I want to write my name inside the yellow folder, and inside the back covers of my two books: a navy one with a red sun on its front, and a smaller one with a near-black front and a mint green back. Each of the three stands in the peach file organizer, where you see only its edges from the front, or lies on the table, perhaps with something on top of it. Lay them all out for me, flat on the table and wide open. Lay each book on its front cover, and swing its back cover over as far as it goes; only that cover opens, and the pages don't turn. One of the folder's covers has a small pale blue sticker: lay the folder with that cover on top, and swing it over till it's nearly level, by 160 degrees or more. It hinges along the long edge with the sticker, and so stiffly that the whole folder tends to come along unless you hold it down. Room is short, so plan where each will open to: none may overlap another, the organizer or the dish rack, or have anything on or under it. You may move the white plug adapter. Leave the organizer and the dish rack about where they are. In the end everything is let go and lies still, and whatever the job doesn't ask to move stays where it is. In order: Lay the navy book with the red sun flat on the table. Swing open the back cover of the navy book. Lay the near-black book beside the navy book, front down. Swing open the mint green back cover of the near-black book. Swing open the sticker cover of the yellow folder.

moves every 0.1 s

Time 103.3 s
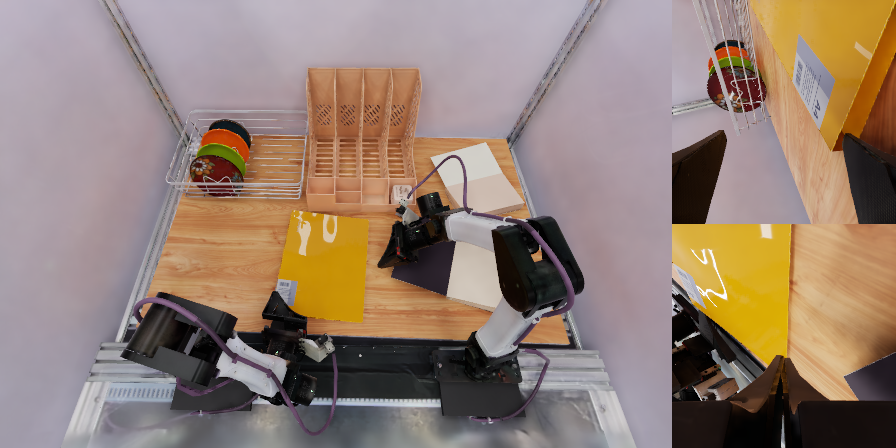C560 R525703339426567502567574496000 L460699311513532594494595468083

L502500505500494500500
L502500503500496500500
L502500501
hold
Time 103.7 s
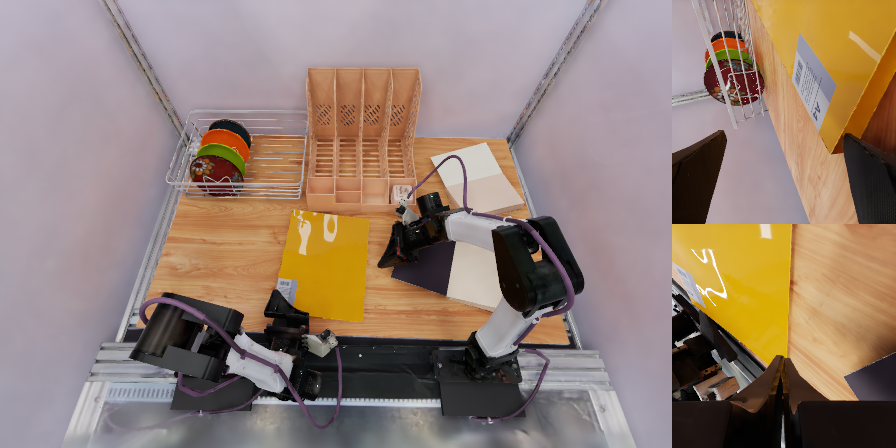C560 R525703339426567502567574496000 L461700312509532594496595468083

hold
hold
hold
hold
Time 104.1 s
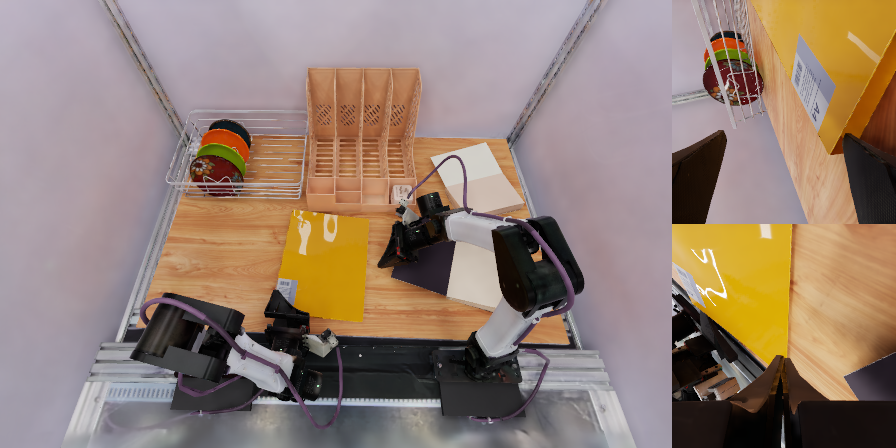C560 R525703339426567502567574496000 L461700312509532594496595468083

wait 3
L498498501499501500500
L497496501499501498500
L497497501
L496498501
